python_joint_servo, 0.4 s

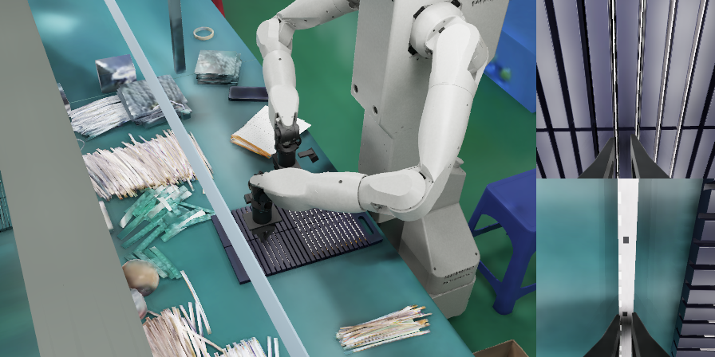R joints -42 -38 83 108 46 15 79, 376 -39 28, -2 0 -100, 6 100 0, 8. L joints 55 42 -86 -88 -6 43 63, 542 151 25, -2 -1 -100, -100 5 2, 13. Camera 1083 1425 1556, -29 -67 -68, -92 40 0
right.servo_j([-0.731, -0.668, 1.447, 1.882, 0.795, 0.270, 1.387])
right.gripper.move(0.008)
left.servo_j([0.954, 0.730, -1.495, -1.528, -0.103, 0.759, 1.092])
left.gripper.move(0.013)

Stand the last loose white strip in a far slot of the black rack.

right.servo_j([-0.765, -0.715, 1.384, 1.963, 0.822, 0.183, 1.344])
right.gripper.move(0.001)
left.servo_j([0.953, 0.754, -1.438, -1.536, -0.023, 0.765, 1.125])
left.gripper.move(0.022)
